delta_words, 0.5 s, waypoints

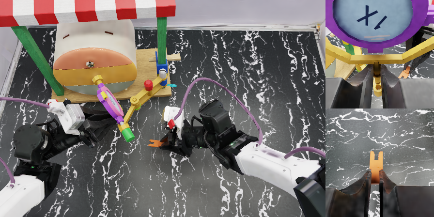R 4 772 274, -90 42 14, 17 3 99, 13. L -120 648 299, 87 -9 49, 50 3 -87, 11. Camera 853, 0 90 44, 100 0 0

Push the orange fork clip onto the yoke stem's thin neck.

R left 32 up 31 away 17 tipaway 5 ccw 1 tipleft 5 close 13 L down 2 tipnear 1 close 11
